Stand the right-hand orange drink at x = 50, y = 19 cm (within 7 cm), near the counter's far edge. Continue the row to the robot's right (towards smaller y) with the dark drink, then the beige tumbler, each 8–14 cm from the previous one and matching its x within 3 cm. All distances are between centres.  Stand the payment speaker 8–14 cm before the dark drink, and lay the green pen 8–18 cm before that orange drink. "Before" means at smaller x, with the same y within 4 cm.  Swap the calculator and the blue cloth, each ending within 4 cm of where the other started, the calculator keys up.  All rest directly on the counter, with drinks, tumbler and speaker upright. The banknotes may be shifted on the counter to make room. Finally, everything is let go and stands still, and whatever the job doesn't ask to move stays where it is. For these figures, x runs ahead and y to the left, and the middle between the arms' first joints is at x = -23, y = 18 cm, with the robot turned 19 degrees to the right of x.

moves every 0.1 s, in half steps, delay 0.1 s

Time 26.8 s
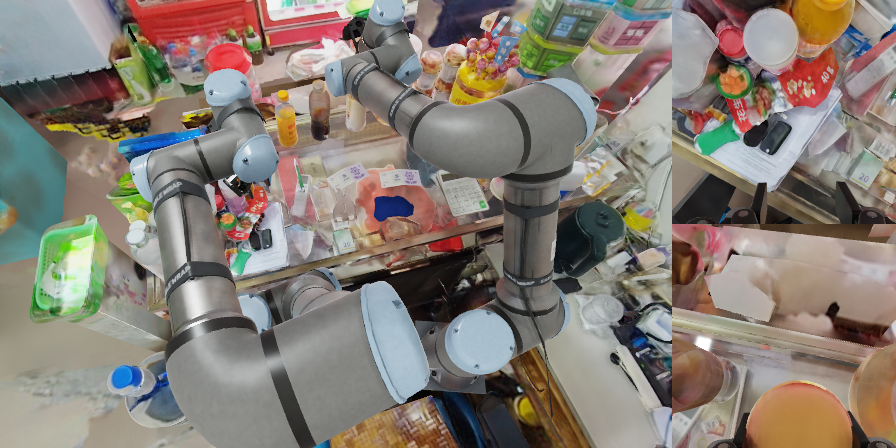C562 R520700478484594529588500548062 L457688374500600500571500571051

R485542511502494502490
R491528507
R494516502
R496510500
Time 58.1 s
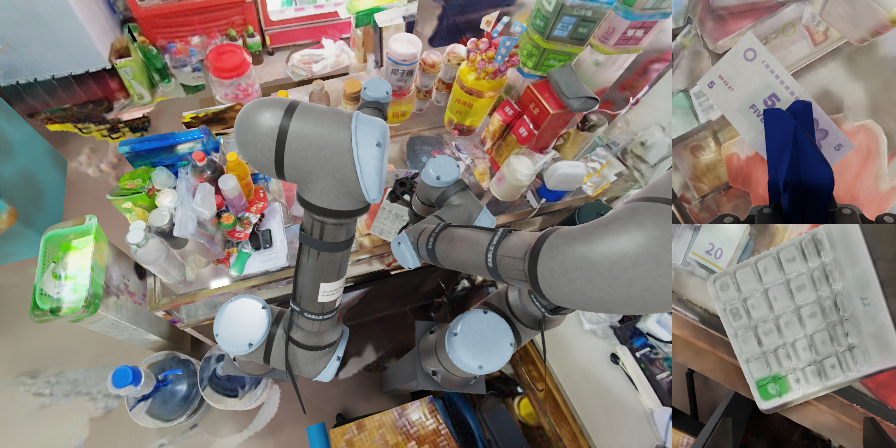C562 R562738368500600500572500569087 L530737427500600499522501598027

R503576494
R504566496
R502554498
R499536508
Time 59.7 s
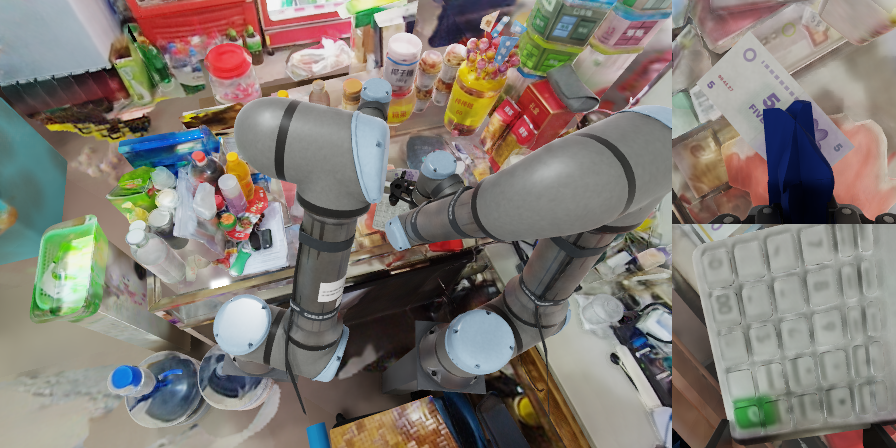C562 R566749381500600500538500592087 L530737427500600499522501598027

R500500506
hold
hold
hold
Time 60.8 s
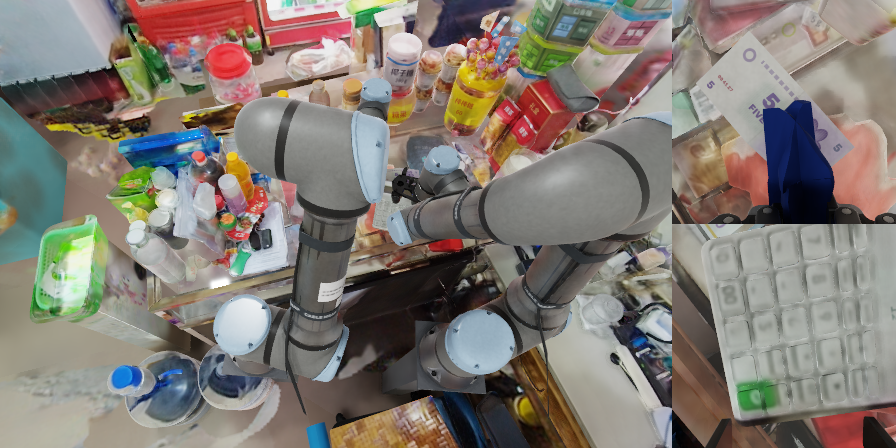C562 R568743382500600500537500593087 L530737427500600499522501598027

R598342498507520507500 L506450500
R614330501507524509500 L540426497508506495490
R627324504509528511500 L576408496515512493490
R633322503509530511500 L628426494527522488490
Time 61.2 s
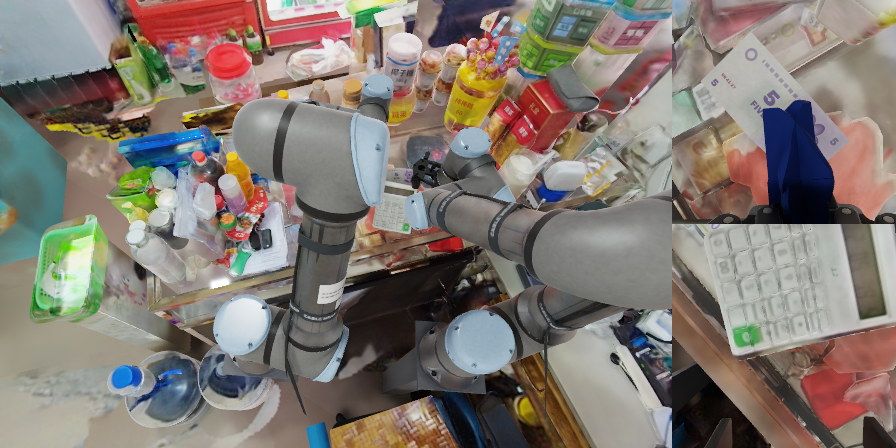C562 R580724382497600503544499590087 L532732427500600501523499597027

R637320503509530511500 L670446492535528483490
R639318503509530511500 L702468487541532481490
R639318503509530511500 L719484482542536478490
R639318505509530511500 L728494469544538478490
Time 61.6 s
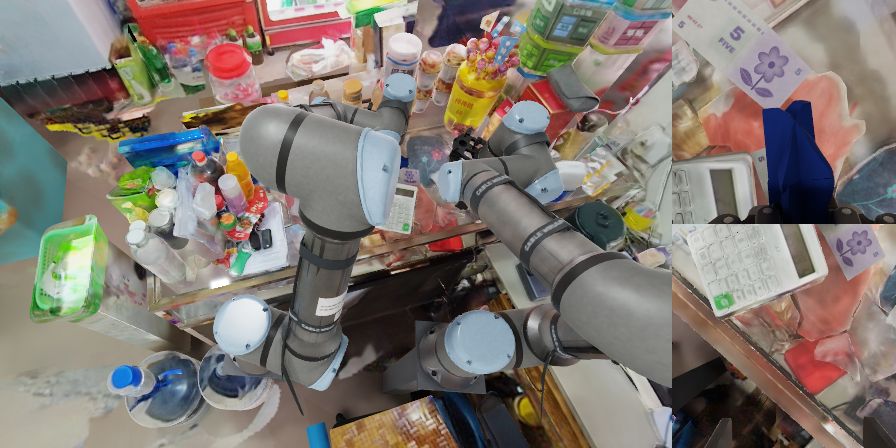C562 R596703383493600507556498583087 L553725426508598515534483593027

R639318505509532511500 L729500459544538476490
R639318505509532511500 L730500445544538476490
R639318505509532511500 L727502435544538476490
R639318505509532511500 L719506428542536478490
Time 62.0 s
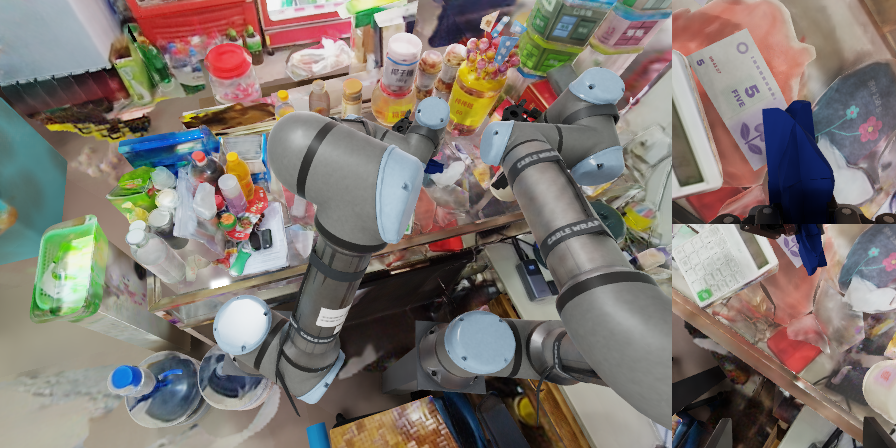C562 R613681384490599511566498575087 L580725422521593531545463581027

R637318505509530511500 L711512427541534481490
R635324503509530511500 L668536438533528483490
R631328503509530509500 L626560452525522488490
R615350503509526509500 L580568467517514491490
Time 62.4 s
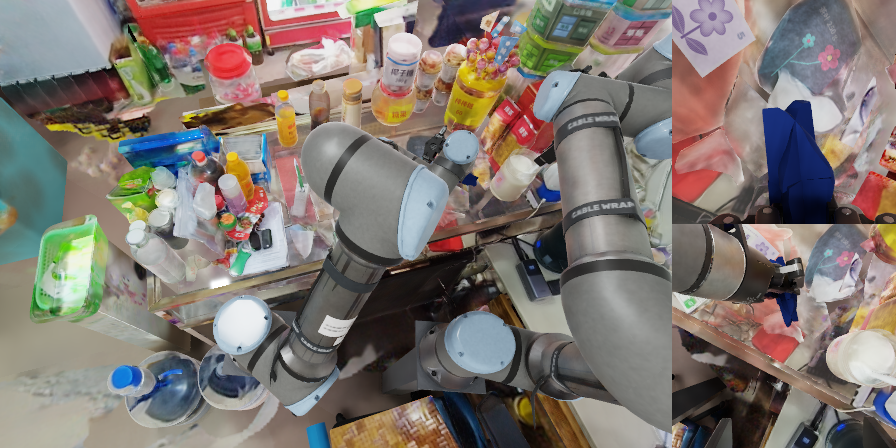C562 R630660385487598517575499566087 L604727414533585541551447567027

R600370502507522507500 L545568480510508495490
R574404502504516506500 L523556490506504498490
R552432502504512504500 L512546495
R532458501502508502500 L506532498
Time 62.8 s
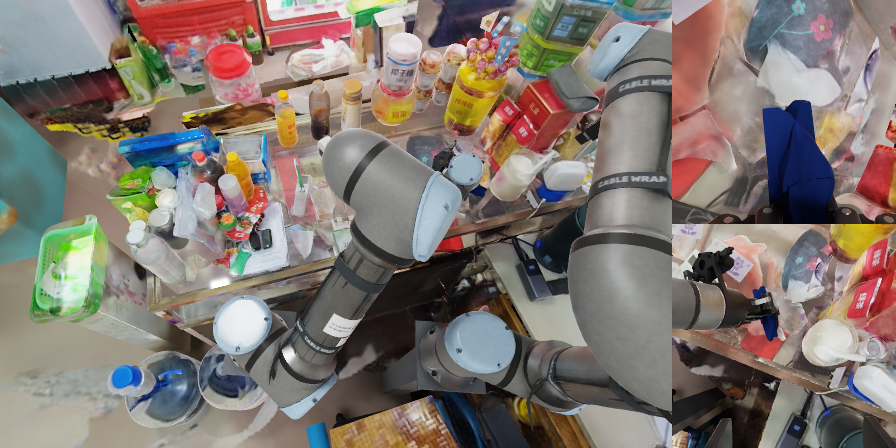C562 R641645385486597520581500559087 L609735412536582544552443563027

R518476501 L502520498
R508488499 L502512500
R504494500 L500506500
L500504500
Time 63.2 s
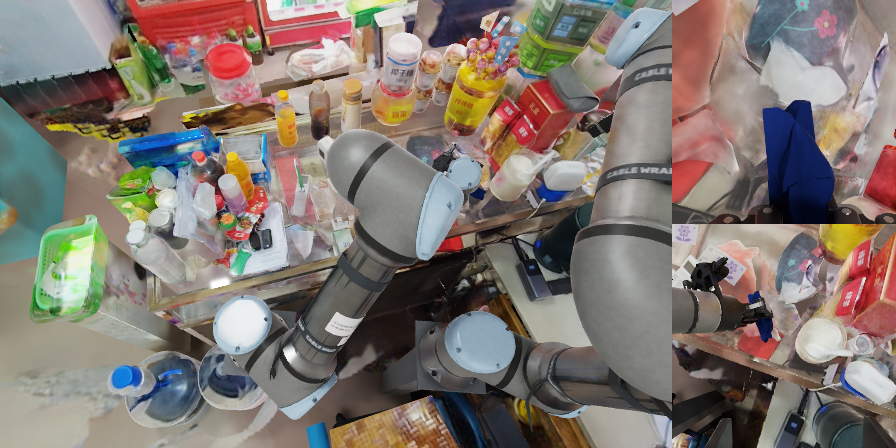C562 R643642385486597521582500557087 L609737412537582544552443563027

hold
hold
hold
hold
hold
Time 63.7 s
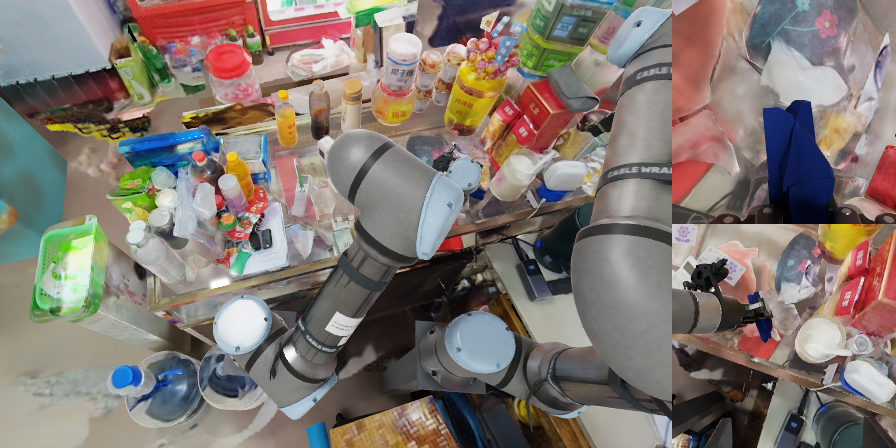C562 R643642385486597521582500557087 L609737412536582544552443563027

hold
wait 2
L500502500500500500514
L500504500500500500514
L500506500500500500528
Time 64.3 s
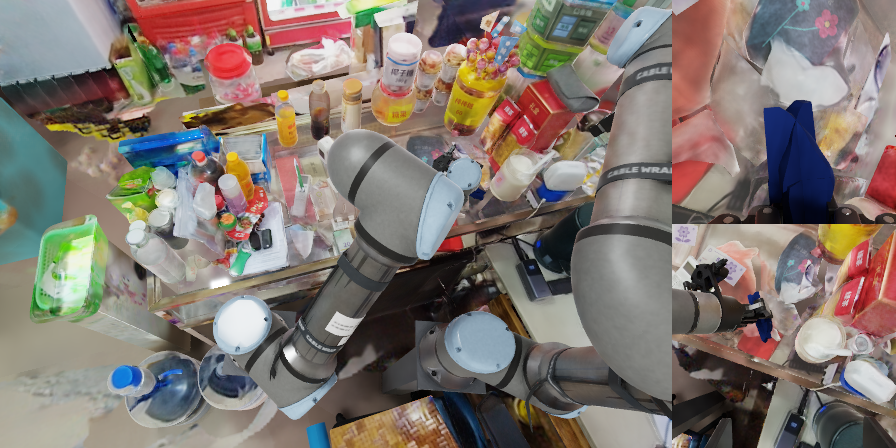C562 R643642385486597521582500557087 L609738412536582544552443563027

L500508500500500500528
L500508500500500500540
L500506500500500500528
L500504500500500500532
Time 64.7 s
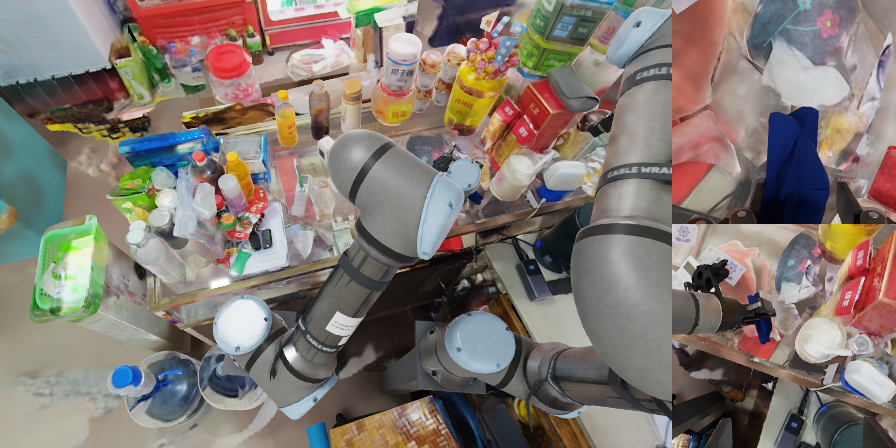C562 R643642385486597521582500557087 L609738412536582544552443563055

L500502500500500500529
L500502500500500500518
L500500500500500500515
hold
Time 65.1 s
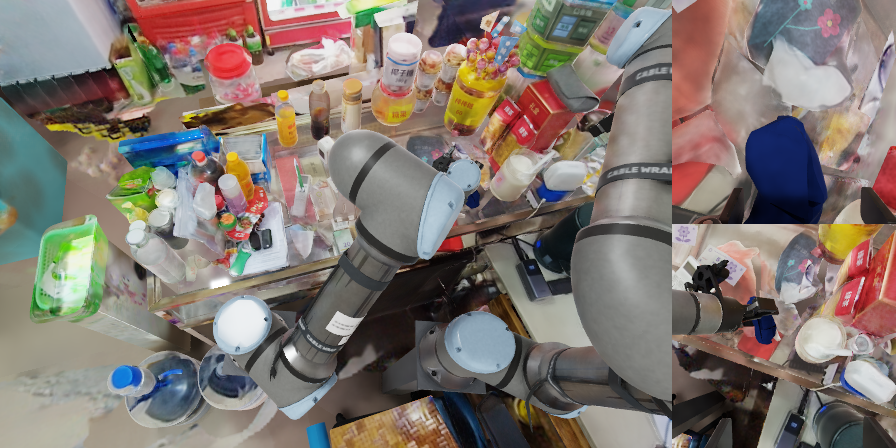C562 R643642385486597521582500557087 L609739412536582544552443563084

hold
hold
hold
hold
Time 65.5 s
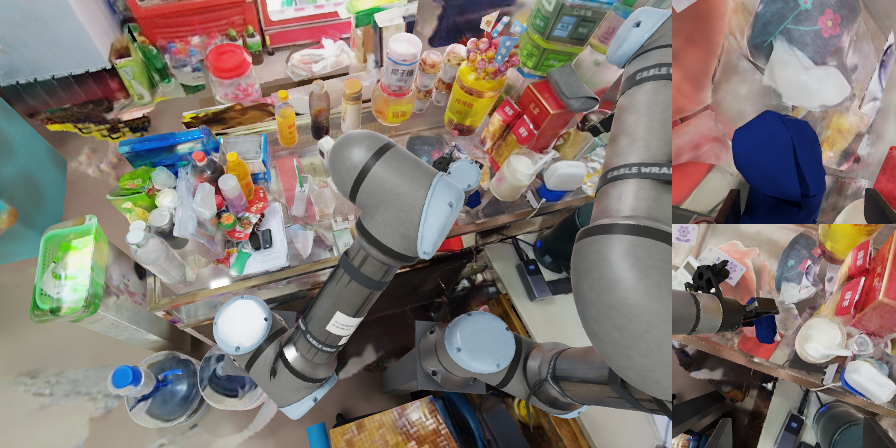C562 R643642385486597521582500557087 L609739412536582544552443563084

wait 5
L491492491
L484484479
L473468466
L464454457500502502500
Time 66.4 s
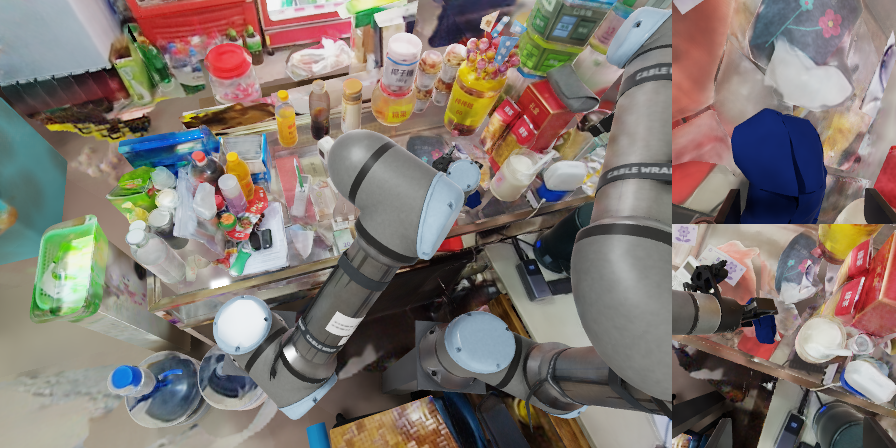C562 R643642385486597521582500557087 L608738410536582544553443563084

L458422451503506508500
L453396446505510516500
L435368441508516523500
L419348436511520531500
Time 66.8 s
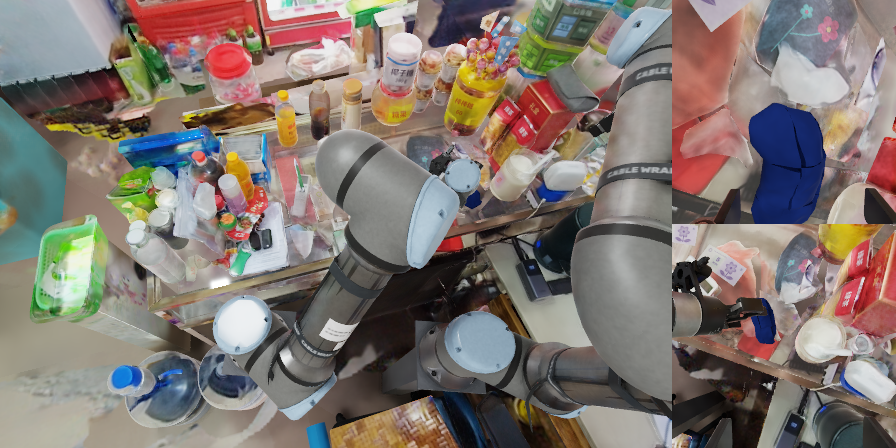C562 R643642385486597521582500557087 L603728404534583544557444561084

L389346439511522535500
L363352441511522537500
L339366447511522537500
L322378452511522537500
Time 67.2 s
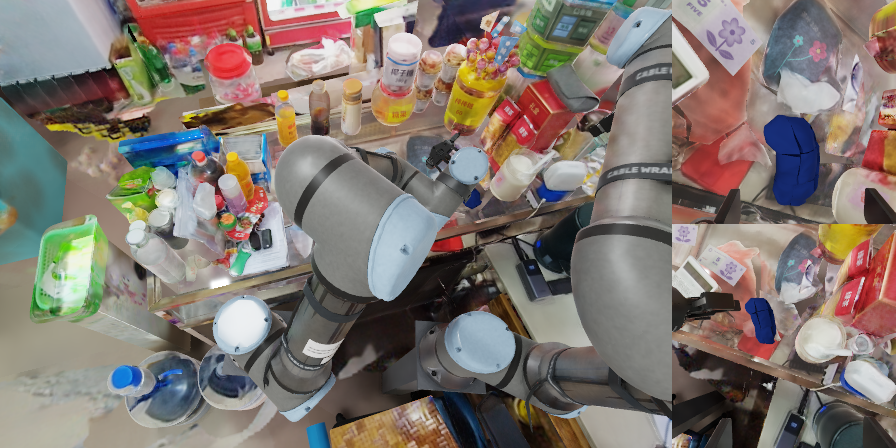C562 R643642385486597521582500557087 L590709397526585545570451553084

L310388455511522537500
L306392458511524537500
L304396458511524537500
L302396458511524537500
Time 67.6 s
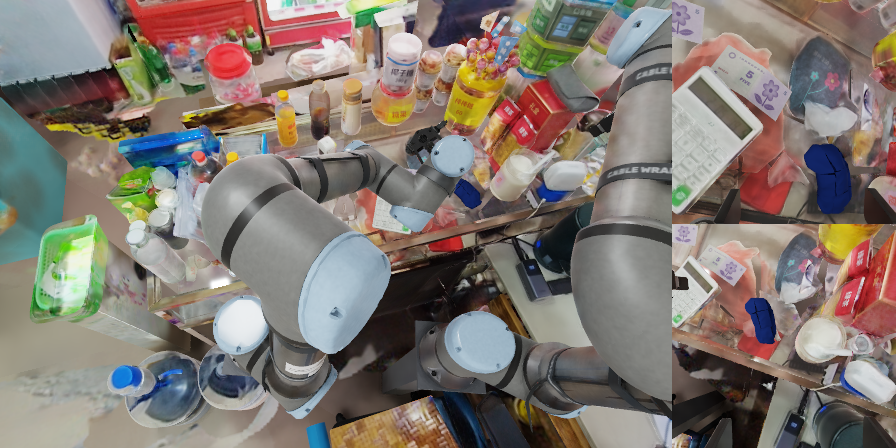C562 R643642385486597521582500557087 L567695392517586547581460543084

L302398458511524537500
L302398458511522537500
L302398458511522537500
L302398458511522537500
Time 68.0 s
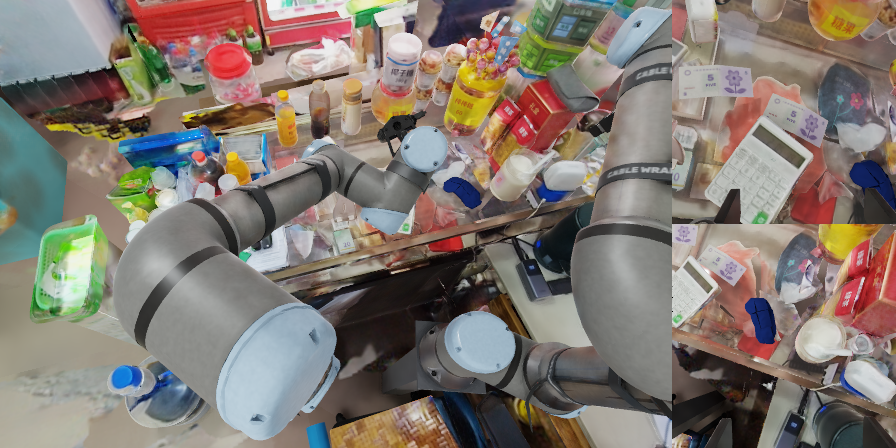C562 R643642385486597521582500557087 L544682388509586550590472533084

L304398458511522537500
L304398458511522537500
L308400460511522535500
L314404459511522535500
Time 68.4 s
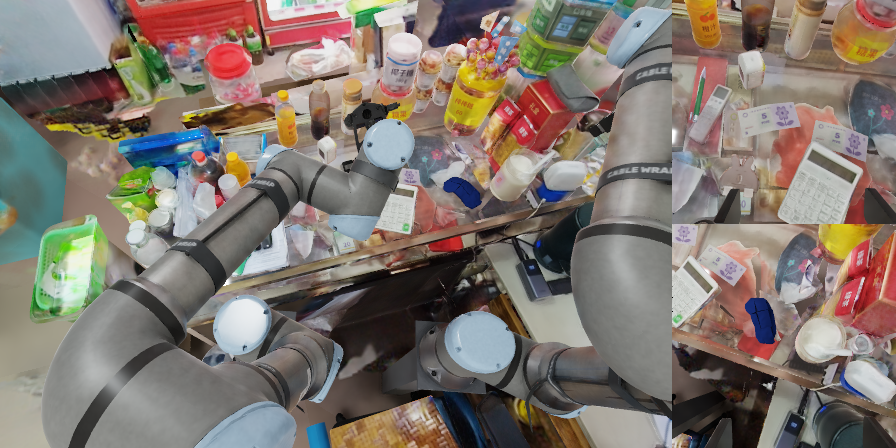C562 R643642385486597521582500557087 L520669383500584554596485523084

L336416463509520531500
L359428467508516527500
L398448476506512520500
L428464482503508514500
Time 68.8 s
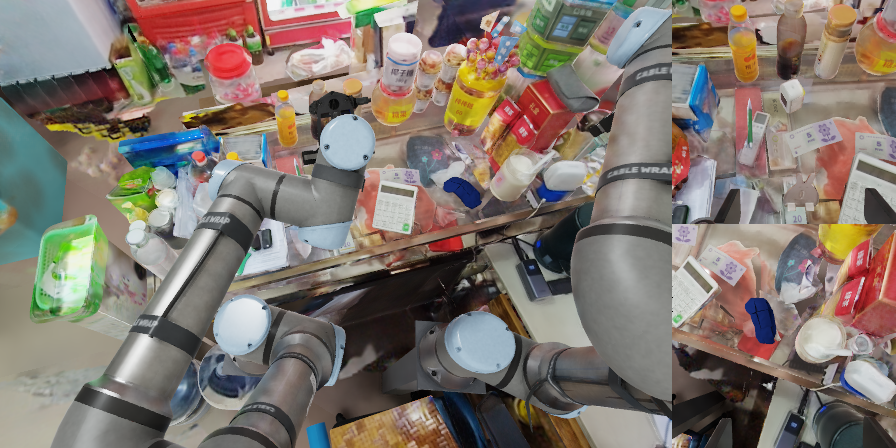C562 R643642385486597521582500557087 L501659379494582558599497515084

L457480489503506508500
L475490494
L488496497
L494500498
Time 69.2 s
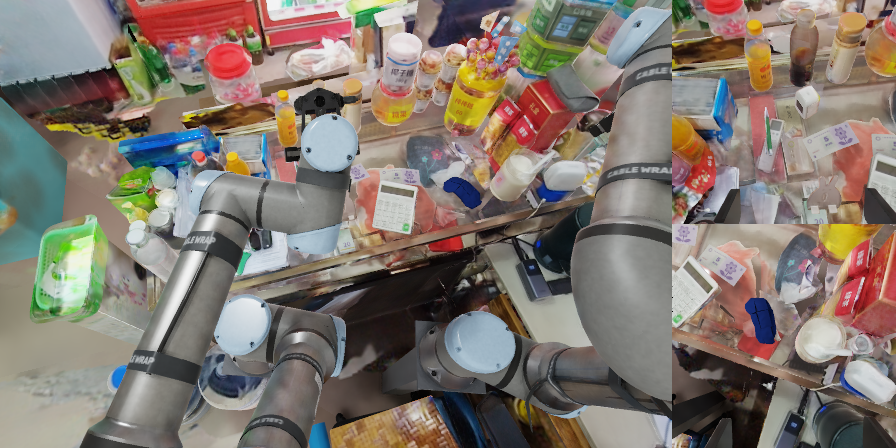C562 R643642385486597521582500557087 L496656378493581559599500512084

hold
hold
hold
hold
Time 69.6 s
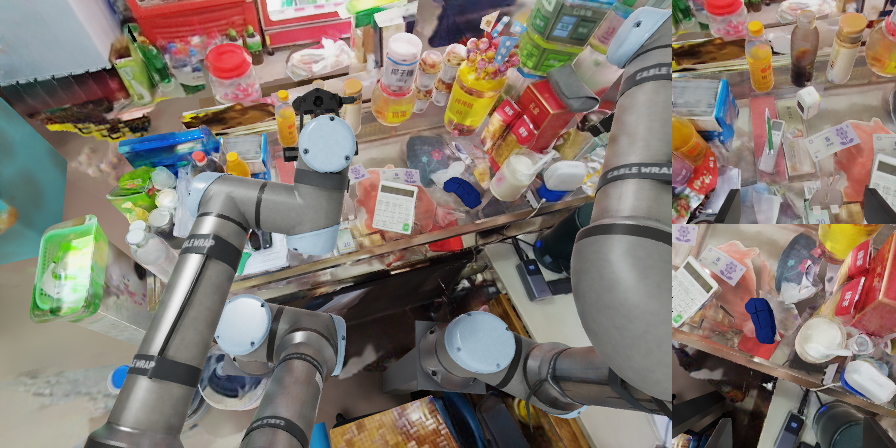C562 R643642385486597521582500557087 L495657378493581559599500512084

hold
hold
hold
hold
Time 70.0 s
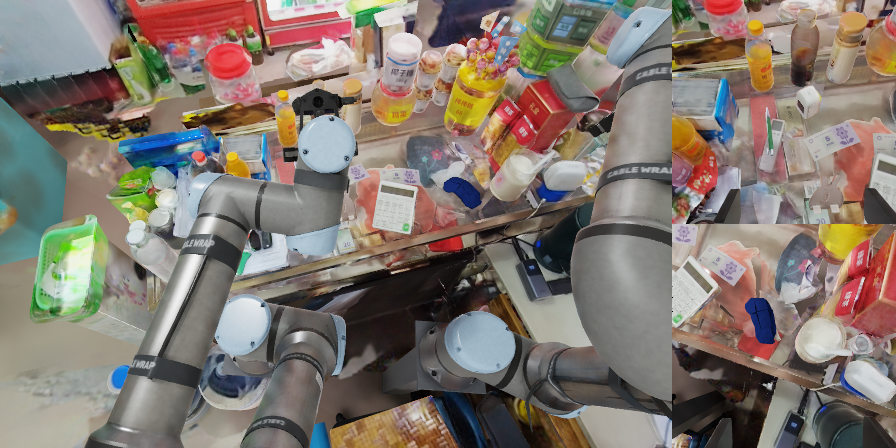C562 R643642385486597521582500557087 L495657378493581559599500512084

hold
hold
hold
hold
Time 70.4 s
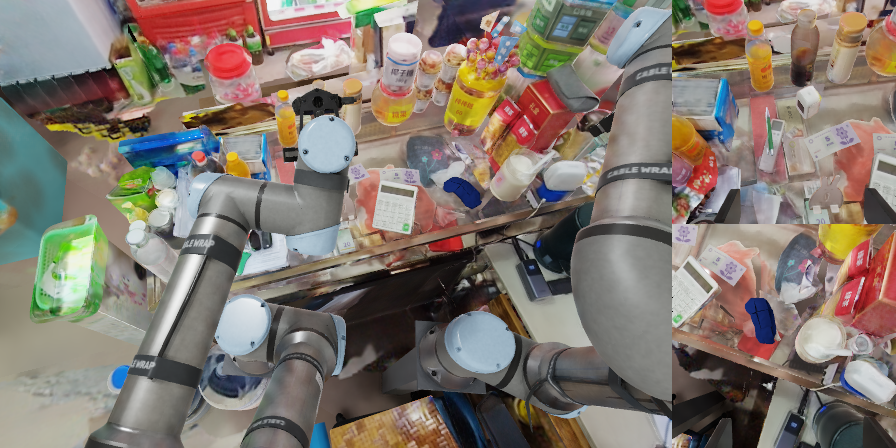C562 R643642385486597521582500557087 L495657378493581559599500512084

hold
hold
hold
hold
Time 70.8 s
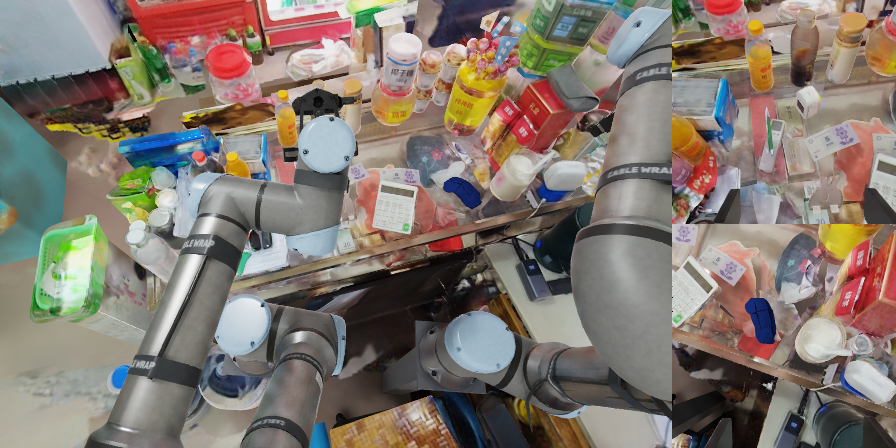C562 R643642385486597521582500557087 L495657378493581559599500512084

done
